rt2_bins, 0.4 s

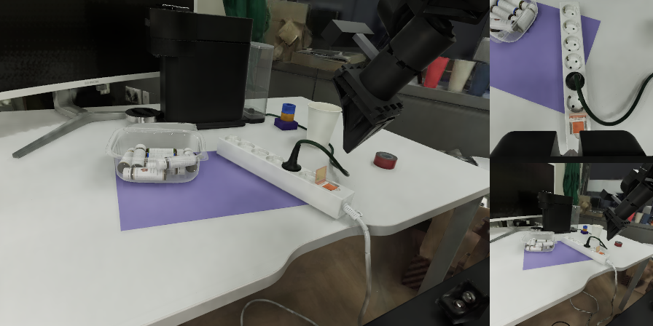R 372 -122 133, 54 11 -84, 21 -98 0, 0. Camera 58 271 308, 76 -48 -43, -49 -87 10

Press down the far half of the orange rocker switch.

0 130 121 118 128 133 131 255
